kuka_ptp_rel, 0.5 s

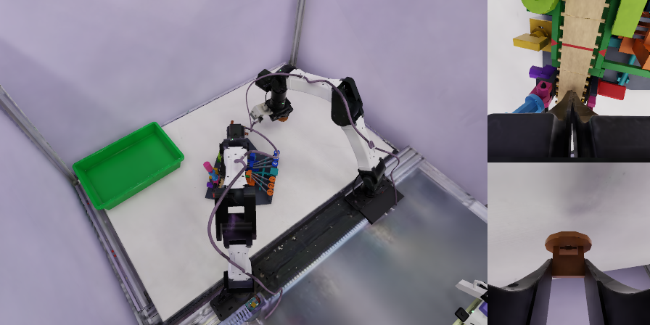R joints 13 129 117 -71 9 -71, 456 -254 94, 13 -12 -98, 99 -9 14, 36. L joints -35 101 79 -50 -12 9, 322 129 112, 37 -2 -93, -63 -74 -24, 0. Camera -167 411 1055, 45 -33 -83, -60 -80 0

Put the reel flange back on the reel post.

R: PTP_REL {A1 -0.13, A2 -11.33, A3 -15.76, A4 18.35, A5 -9.04, A6 14.69}
R: GRIP(0.0)
